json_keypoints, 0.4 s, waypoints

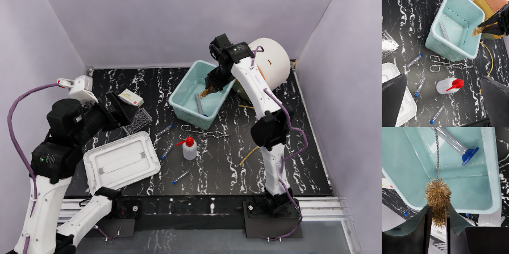R 424 -73 219, 33 13 -93, -71 -62 -34, 16. L 218 212 374, 89 -32 -32, -14 -86 49, 90. Camera -179 -1 949, 50 1 -86, 0 -100 -1
{"right": {"points": [384.5, -88.6, 331.3, 436.9, -61.5, 225.3, 411.3, -83.9, 213.1]}, "left": {"points": [111.3, 250.9, 412.1, 210.7, 164.8, 400.7, 225.6, 259.1, 346.6]}}

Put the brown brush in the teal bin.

{"right": {"points": [422.3, -46.6, 270.4, 475.0, -11.3, 168.0, 464.7, -26.1, 159.5]}, "left": {"points": [111.3, 250.9, 412.0, 210.6, 164.8, 400.8, 225.6, 259.1, 346.6]}}
